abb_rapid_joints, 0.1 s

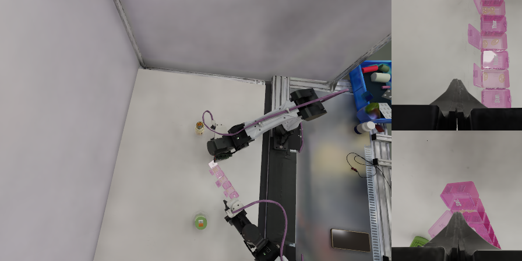R joints 28 97 60 -36 4 100, 311 -111 56, 31 9 -95, -90 -28 -32, 0. L joints -41 70 23 22 7 1, 252 69 95, 60 -67 -44, -73 -68 2, 0. Camera 384 42 1044, 3 -27 -96, -99 -14 0
T_ROB_R: MoveAbsJ [28.5,96.5,60.3,-35.9,3.6,99.9], vmax, fine, tool0;
T_ROB_R: g_MoveTo 0.0;
T_ROB_L: MoveAbsJ [-40.9,70.0,23.1,22.4,6.6,1.0], vmax, fine, tool0;
T_ROB_L: g_MoveTo 0.0;

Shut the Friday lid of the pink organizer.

T_ROB_R: MoveAbsJ [28.7,95.4,58.3,-32.4,4.6,100.4], vmax, fine, tool0;
T_ROB_L: MoveAbsJ [-40.2,73.4,22.9,25.5,8.6,2.9], vmax, fine, tool0;
